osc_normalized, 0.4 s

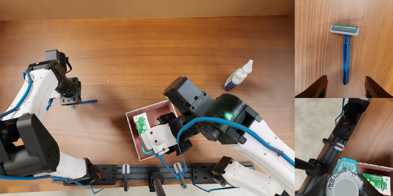R 93 9 270, -32 62 -72, 89 45 0, 32. L 296 311 74, -1 0 -100, 99 12 -1, 42. Camera 64 29 787, 30 -1 -95, -1 -100 0

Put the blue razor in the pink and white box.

[0.001, -0.012, -0.070, 0.001, -0.004, -0.001, 0.61, -0.017, -0.004, -0.061, -0.003, 0.003, 0.002, 0.12]
